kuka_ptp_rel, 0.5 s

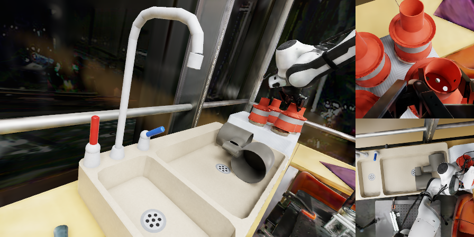R joints -10 23 -23 -102 -44 125 -76, 511 -465 317, -23 -67 -71, -95 32 0, 46. Camera 313 576 428, 64 -69 -34, -66 -72 23

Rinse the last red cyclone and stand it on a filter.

PTP_REL {A1 -0.14, A2 0.21, A3 0.05, A4 -0.35, A5 -0.06, A6 0.62, A7 0.08}
GRIP(5.6)
